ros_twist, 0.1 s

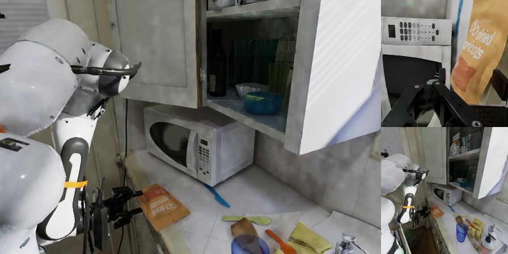R 395 264 52, 97 -17 -14, -14 0 -99, 64. Camera 15 -377 605, 66 66 -36, 70 -71 -2

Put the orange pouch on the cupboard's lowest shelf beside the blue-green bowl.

twist: {linear: {x: 0.067, y: -0.010, z: 0.004}, angular: {x: 0.00, y: 0.00, z: 0.00}}
gripper: {position: 0.063}
